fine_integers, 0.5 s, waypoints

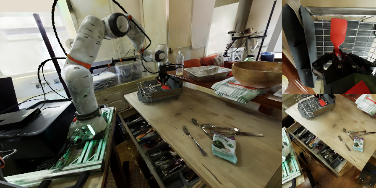R 554 385 123, -1 -1 -100, -100 -5 1, 18. Camera 277 -549 500, 6 90 -43, 99 -11 -11
55413,38507,12261,22665,-21511,52,1821

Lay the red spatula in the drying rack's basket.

56791,39181,6630,22962,-21387,-15,0
